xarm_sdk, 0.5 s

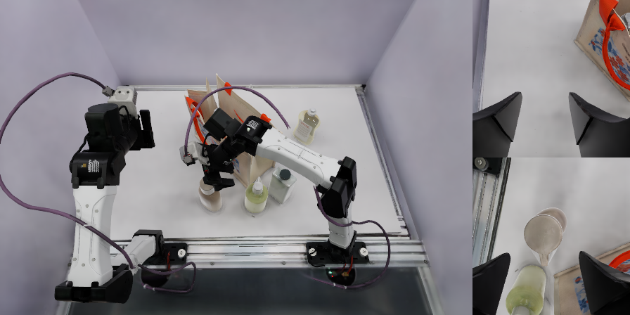R 192 108 214, -19 59 -78, 96 28 -2, 82. L 268 308 344, 86 2 -52, 2 -100 0, 57. Camera -168 39 961, 50 0 -87, -1 -100 0
right.set_servo_cartesian([191.9, 107.9, 214.2, -178.5, -38.7, 105.4])
right.set_gripper_position(816)
left.set_servo_cartesian([268.3, 308.1, 344.0, -180.0, -58.9, 1.1])
left.set_gripper_position(569)

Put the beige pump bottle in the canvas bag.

right.set_servo_cartesian([183.3, 129.0, 166.2, -179.2, -38.9, 105.3])
right.set_gripper_position(812)
left.set_servo_cartesian([268.7, 308.0, 344.5, -180.0, -59.1, 1.0])
left.set_gripper_position(570)
